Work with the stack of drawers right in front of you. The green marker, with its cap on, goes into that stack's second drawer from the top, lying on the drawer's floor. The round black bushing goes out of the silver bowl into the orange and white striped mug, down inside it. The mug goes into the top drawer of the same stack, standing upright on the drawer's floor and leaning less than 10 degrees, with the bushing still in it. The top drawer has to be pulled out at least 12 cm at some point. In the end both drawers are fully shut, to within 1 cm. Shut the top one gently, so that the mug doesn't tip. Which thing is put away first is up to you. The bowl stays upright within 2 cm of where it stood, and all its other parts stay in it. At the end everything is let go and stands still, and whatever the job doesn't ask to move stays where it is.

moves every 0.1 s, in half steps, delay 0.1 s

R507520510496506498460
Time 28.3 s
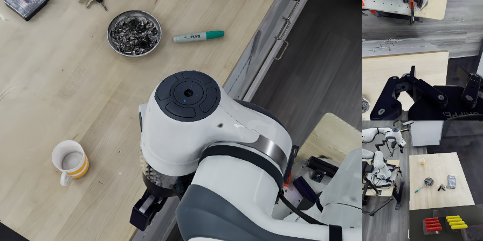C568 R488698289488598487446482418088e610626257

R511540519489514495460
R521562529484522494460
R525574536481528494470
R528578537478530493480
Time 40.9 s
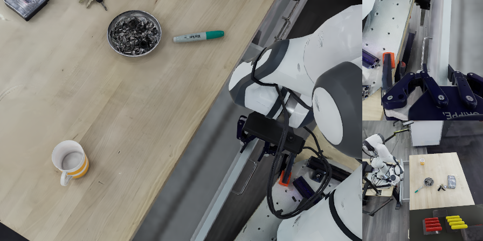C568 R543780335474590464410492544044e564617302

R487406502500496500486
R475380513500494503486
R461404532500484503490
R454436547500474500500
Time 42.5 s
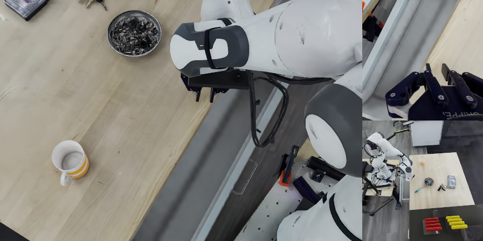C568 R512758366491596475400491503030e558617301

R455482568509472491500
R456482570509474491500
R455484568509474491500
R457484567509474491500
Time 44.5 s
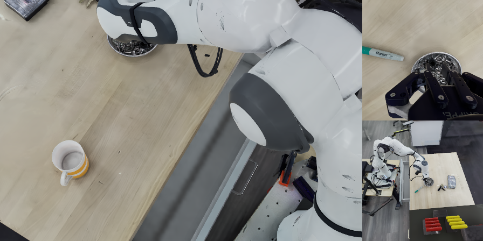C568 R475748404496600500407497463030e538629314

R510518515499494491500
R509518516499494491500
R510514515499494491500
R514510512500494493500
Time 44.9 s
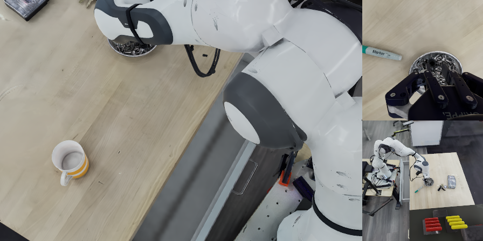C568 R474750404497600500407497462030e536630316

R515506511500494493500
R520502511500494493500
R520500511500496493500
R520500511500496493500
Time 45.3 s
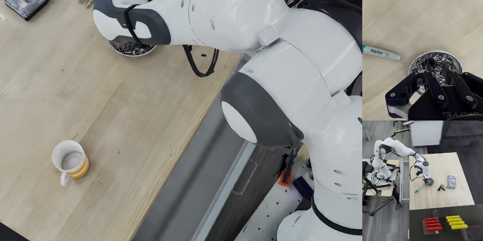C568 R474751405497600500408498462030e536631316

R519502509498496494500
R516502506
R512500504
R506500501
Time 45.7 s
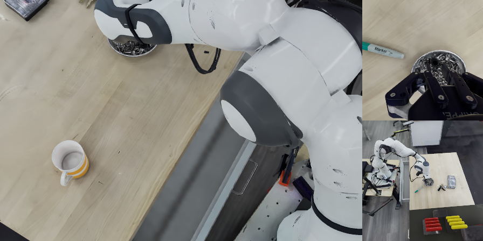C568 R476751406500600500408500460030e536631317

hold
R498500497
R498500497
hold
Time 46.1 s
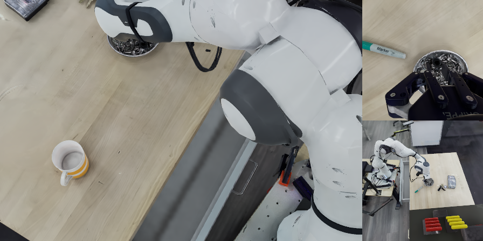C568 R476751406500600500408500460030e536632317

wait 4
R490512497
R484524494
R481534494
R483538497
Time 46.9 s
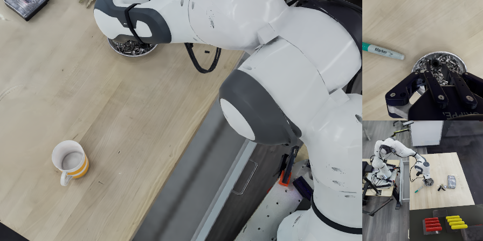C568 R475753405501600499409500459030e535632317

R490538502
R496538508504504502500
R495526511505504504500
R494516509505504504500
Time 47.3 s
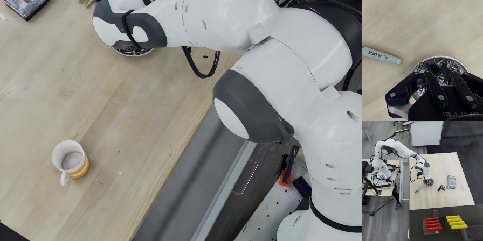C568 R475759404502600498409501458030e533634319

R493508507505504504500
R493504507503504505500
R493504507503504505470
R492504506503504505470
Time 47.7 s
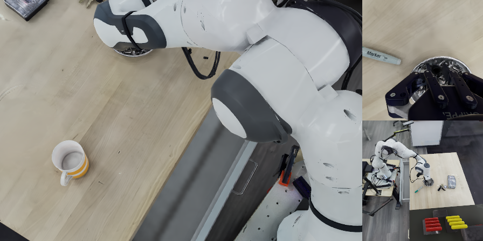C568 R475759404502600498409501458028e533635319

R493504505503504505474
R494504499502504503480
R498504497501502502480
R500504493500502500480
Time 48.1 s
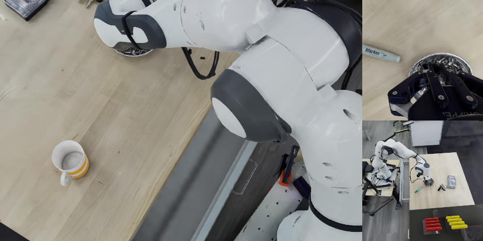C568 R474759406500600500409501459020e533635319

R500504493
R500504493
R500504493
R500504493
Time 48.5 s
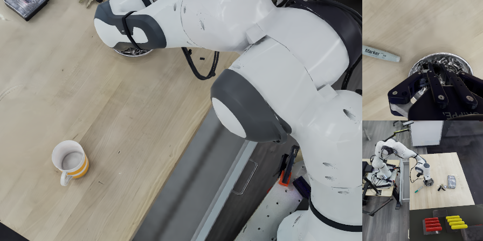C568 R474759406500600500408500460020e533634319

R500504493
R500504493
R500504493
R500504493
R501478492
R501454492
R502412489
R504372488
R500370461
R496382439
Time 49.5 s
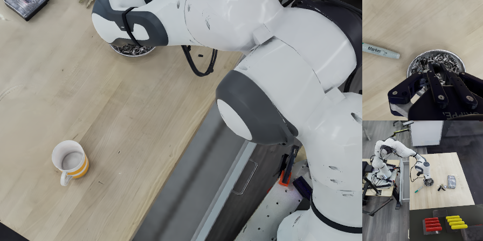C568 R473751405498600501408499460020e535632317

R492414423498498494490
R491442411500498493490
R490458409499498491490
R488464410499498491490
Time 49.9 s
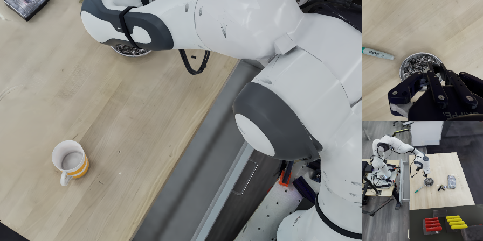C568 R467740396497600500408497461020e539626310

R487466412500498493490
R485468413501498492490
R486468414501496492490
R485470415503496493490
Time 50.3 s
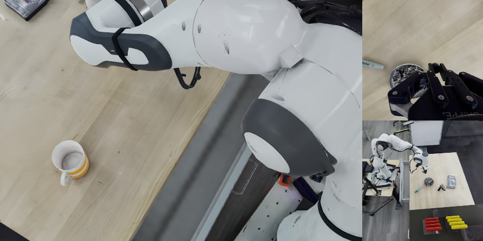C568 R461739383497600499408497460020e540624305

R485470415503498493490
R486470417503498493490
R484470418503498493490
R484470421504498495490
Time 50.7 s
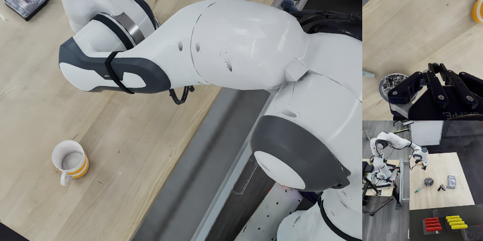C568 R455737370498600499408497460020e541622301

R484470421504498495490
R484470421504498495490
R485470423504498495490
R483470424504498495490
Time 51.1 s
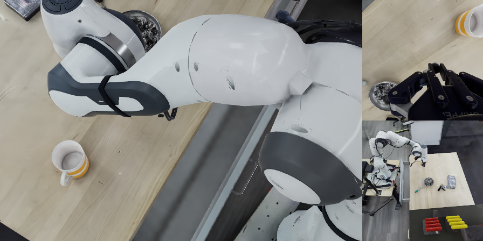C568 R449736357498600498409497460020e542621297

R483470424504498495490
R483470424505498494490
R483470427504498492490
R484470428504498492490
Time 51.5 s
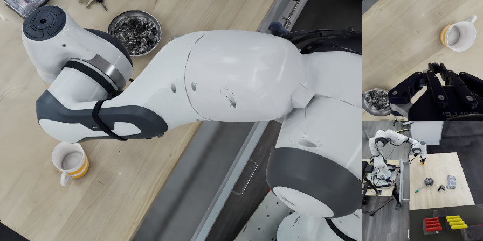C568 R443734345497600498409497459020e542620294

R496474452504498492490
R497472461504498492490
R498472470504498492490
R497470471504498492490
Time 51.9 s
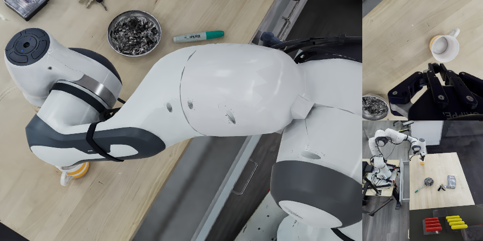C568 R438734334497600498409497459020e541620292

R496470476505498494490
R496470481505498494490
R498472487505498494490
R500474490504498492490
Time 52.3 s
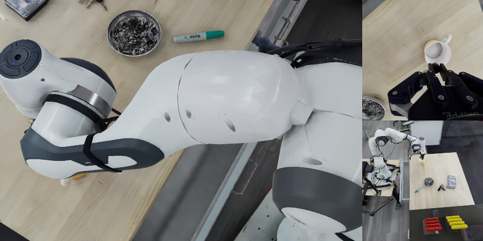C568 R436733329497600498409496459020e541620291

R501476492504498492490
R501478494504500492490
R501478494504500492490
R499480496504498492490
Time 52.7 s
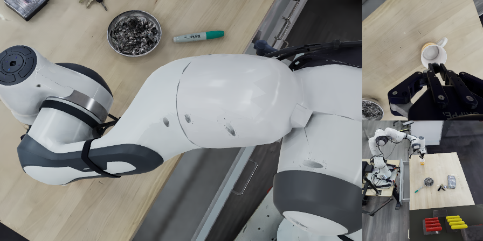C568 R435733327497600498409496459020e541620291

R502480499504498492490
R503480505504498492490
R506482508504498492490
R507482510504498492490
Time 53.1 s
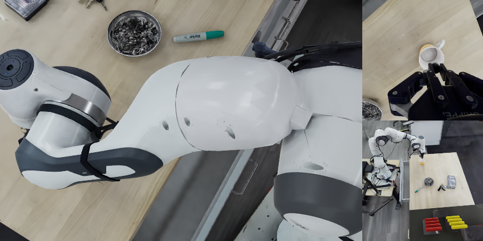C568 R434733325497600498409496459020e541620290

R507482510504498492490
R507482510504498492490
R504484509505500494490
R502488506
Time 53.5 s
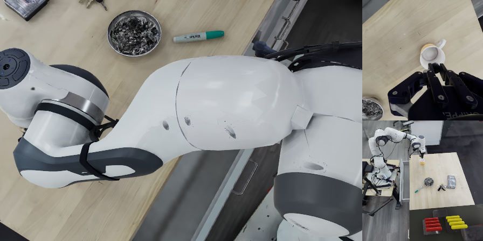C568 R434731326499600499409499458020e541620290

R502496503
hold
hold
hold
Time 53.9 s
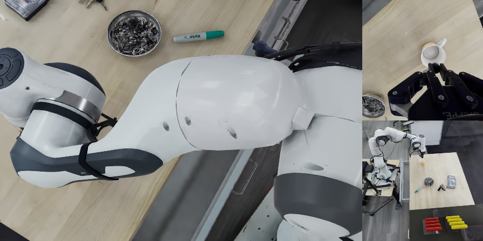C568 R434730326500600500409500459020e540620290

hold
R499524496
R499544491
R496566488
R495580486
R494580492
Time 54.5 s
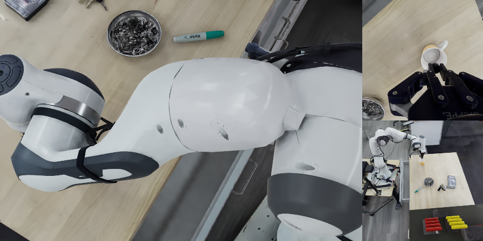C568 R435735325502600500409502459020e538621291

R495574496
R497566500
R497562502
R498562504
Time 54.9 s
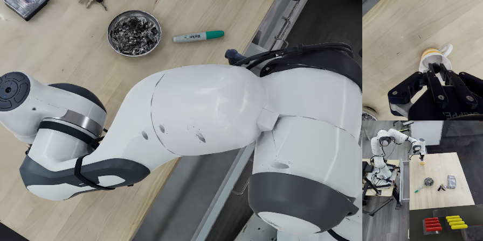C568 R435746324503600500409502459020e533624292

R499562506
R499546506
R499528506
R498512504
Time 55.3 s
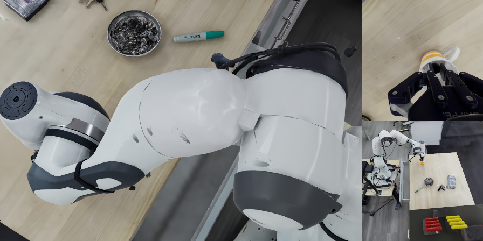C568 R435754324503600500409502459020e530626293

R498502504502500506490
R501500502501500504514
R501500502501500504508
R504500502500500503508
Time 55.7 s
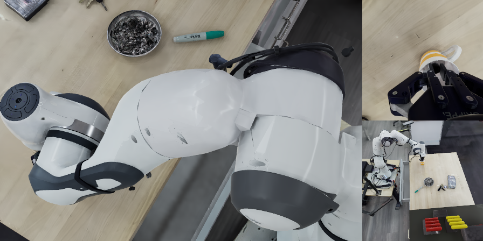C568 R434755325501600500409501459027e529626293

R507504500
R508504497
R506504498
R506504498
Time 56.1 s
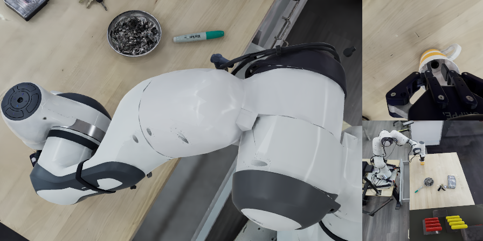C568 R434755325500600501409500459028e530626293

R506502498
R505502497
R505502497
R504502495
R504502495
R505486497
R507468495
R505442497
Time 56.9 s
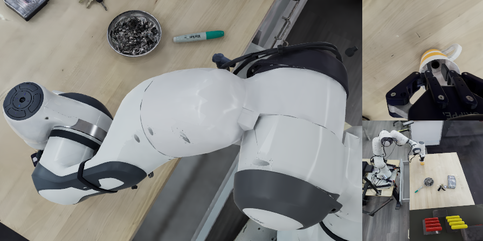C568 R434755325500600501409500459028e531625293

R500416497
R497406500
R494404499
R493428500
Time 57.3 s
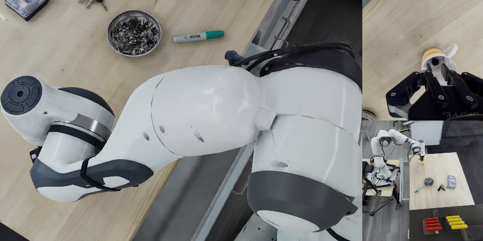C568 R436747325500600501409500459028e534623292

R490452500
R488472501499498498540
R488482501499498498540
R487484502499498498540
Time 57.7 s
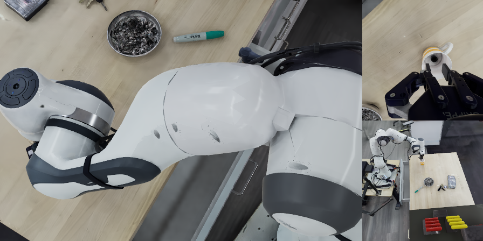C568 R436741325500600500409500459041e538621291

R490488502499500498540
R491494501500500500537
R494500502500500500528
R496506501500500500518
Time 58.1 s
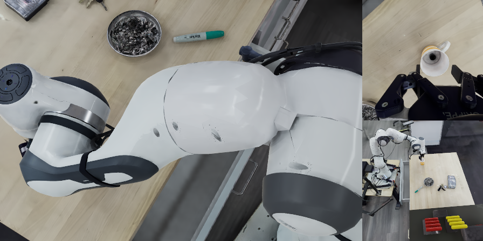C568 R435739325500600500409500458079e537621291

R497506500500500500509
R497506500
hold
hold
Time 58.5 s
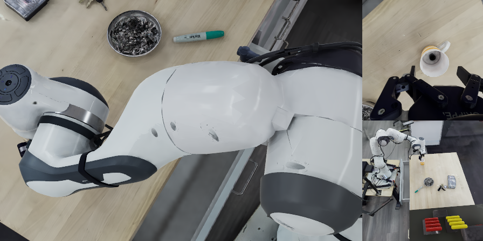C568 R435740325501600500409501458088e537622291

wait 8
R500518500
R498536501
R500536500
R502546499
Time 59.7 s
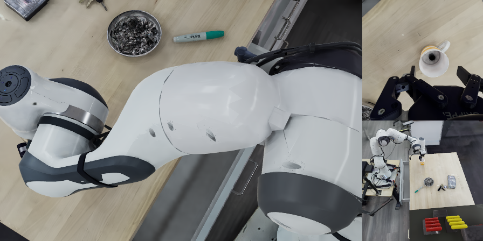C568 R434741325501600500409501458088e536622291

R504546499
R506544498
R506532498
R506528498
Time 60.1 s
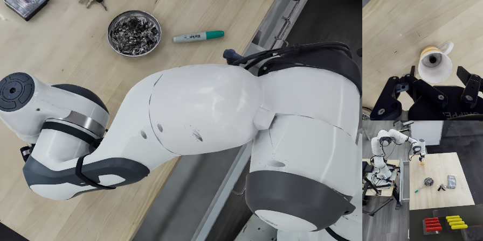C568 R434747325501600500409501458088e533624292

R506524498
R506524498
R506524498
R506524498
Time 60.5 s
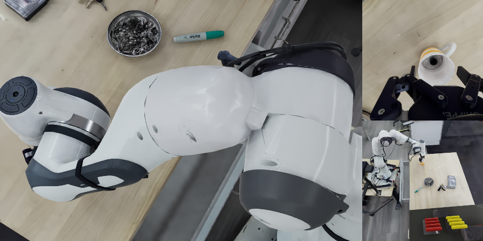C568 R434750325501600500409501458088e532625293

R506524498
R506518498
R506514498
R506508498500500500460
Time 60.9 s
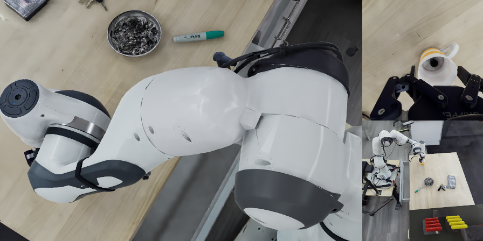C568 R434753325501600500409501458088e530626293

R506506498500500500460
R506504498500500500460
R506504498500500500460
R506504498500500500460
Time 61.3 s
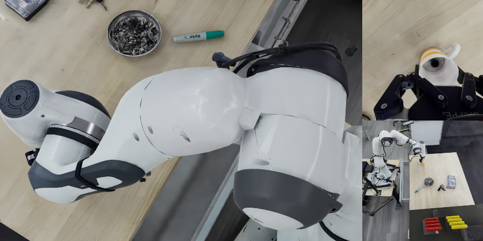C568 R434753325501600500409501458073e530626293

R506504498500500500460
R506504498
R506504498
R506504498
R506504498
R506504498
R506504498
R506504498
R506504498
R506504498
R506504498
R506504498
R506504498
R504478499
R504454499
R512424504
R521394509
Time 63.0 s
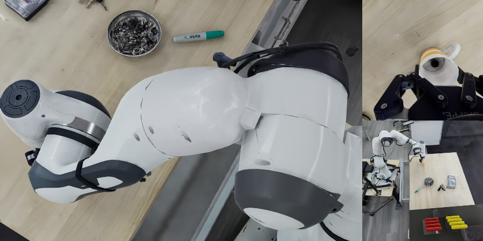C568 R434752325500600500409500458073e531625293

R551404518499496498490
R578424524499494498490
R600450528499492498490
R611470530498492497490
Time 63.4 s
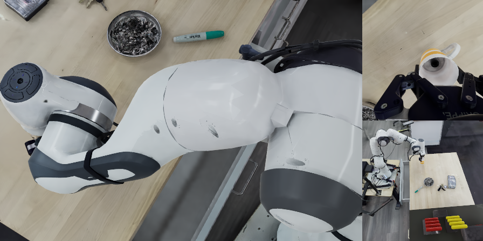C568 R438742328499600501410500457073e538621291

R612478531499492498490
R606478533500492500490
R600478535500490503490
R598480536500490503490
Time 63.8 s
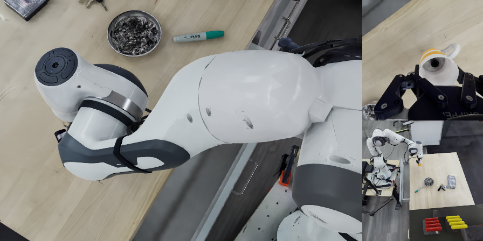C568 R455741334502600500412501453073e549617290

R594482537500490503490
R594482537501492504490
R592482538501492504490
R591482536501492504490
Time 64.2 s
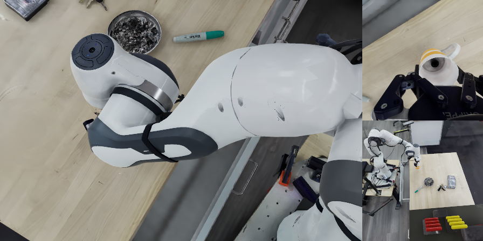C568 R469742340502600499414501449073e557615289

R592482538502490503490
R592482538502490503490
R590482537502490503490
R589482540504490502490
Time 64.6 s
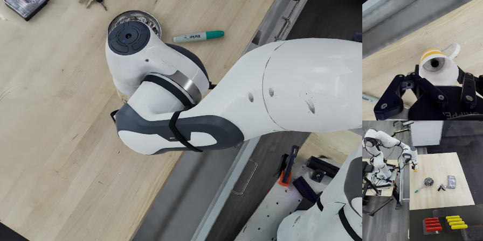C568 R480742344501600498415500447073e563614287

R589482540505490504490
R590482542505488504490
R590482542505488504490
R590482542504490502490
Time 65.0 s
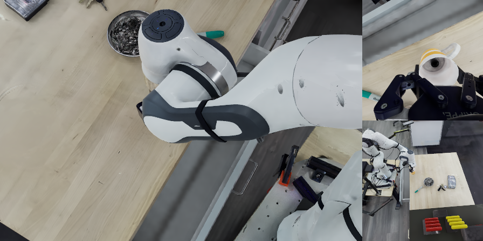C568 R493742350501600498418500443073e570613286

R589484543506490501490
R587484544506490501490
R587484544504490502490
R587484544504490502490
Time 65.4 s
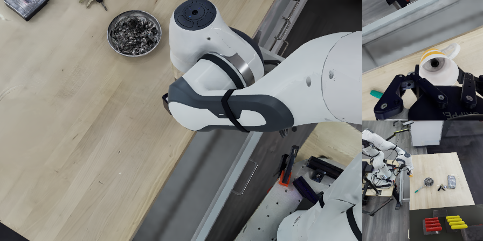C568 R508742356501600498420500440073e576613283

R587484544504490502490
R589484543504488502490
R589486543504488502490
R590486545506490501490
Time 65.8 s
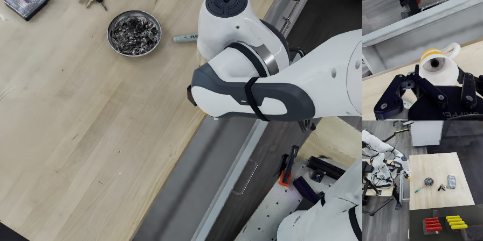C568 R519743361501600498423499437073e580613282

R590486545506490501490
R584498546506490501490
R579510547504490502490
R568532545504492502490
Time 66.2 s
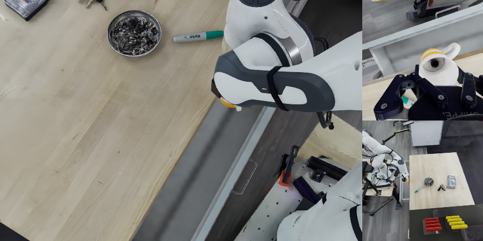C568 R532743366500600498425499434073e583614281

R560550544504492499490
R543568541503494498490
R528580537502496496490
R518586536
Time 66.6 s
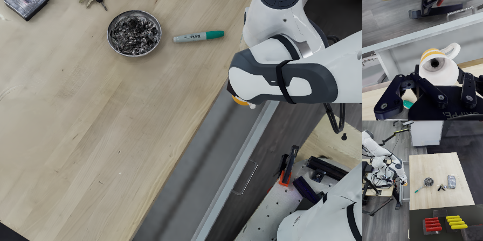C568 R540751370499600499427499431073e580614286

R512590535
R508592539
R504594541
R505594543
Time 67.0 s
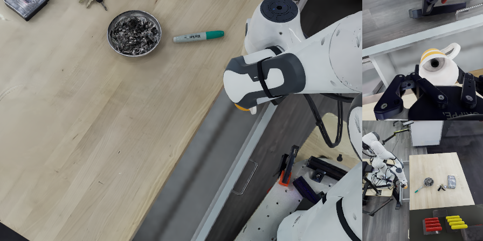C568 R542766372498600499427498432073e567616298

R503592547504498495490
R501588546504496495490
R500582542502496496490
R500566539
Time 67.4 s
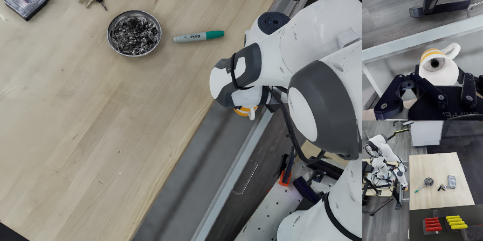C568 R543778373499600499427499432073e555620308

R498552538
R492540537
R488524535
R487520531
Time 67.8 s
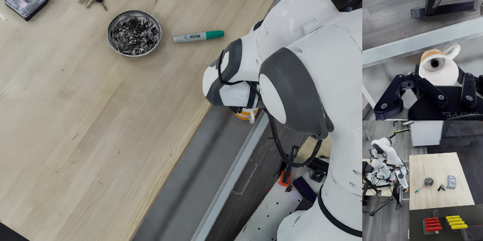C568 R545786374501600498427500431073e549625316

R488516528
R490514527
R490514524
R491514521
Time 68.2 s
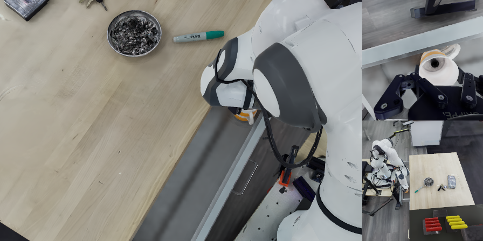C568 R545790375501600498427500431073e548628320

R491514519
R490514517
R489510520
R489504522
